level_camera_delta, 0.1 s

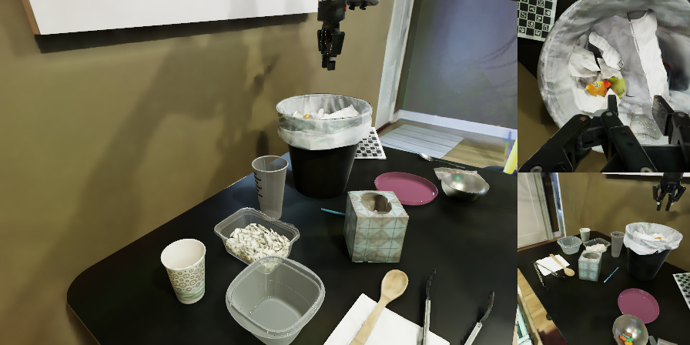R 194 151 939, 0 100 0, 17 0 -99, 40. Camera 543, -2 46 89, 100 4 0

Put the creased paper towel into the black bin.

R500501500500500500501
